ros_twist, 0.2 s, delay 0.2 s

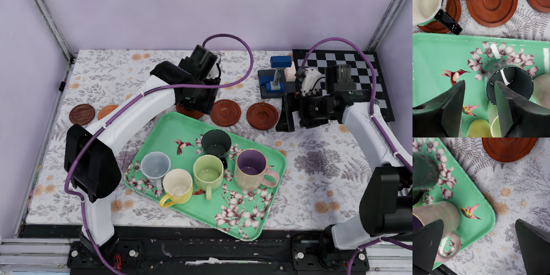R 337 -212 156, 43 50 -75, 41 -85 -33, 89. L 375 40 183, 49 -22 -84, -36 -93 4, 35. Camera -176 4 948, 51 3 -86, 1 -100 -2

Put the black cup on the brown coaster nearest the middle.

right_twist: {linear: {x: 0.000, y: 0.000, z: 0.000}, angular: {x: 0.00, y: 0.00, z: 0.00}}
right_gripper: {position: 0.089}
left_twist: {linear: {x: -0.053, y: -0.021, z: -0.028}, angular: {x: 0.02, y: 0.02, z: 0.01}}
left_gripper: {position: 0.035}
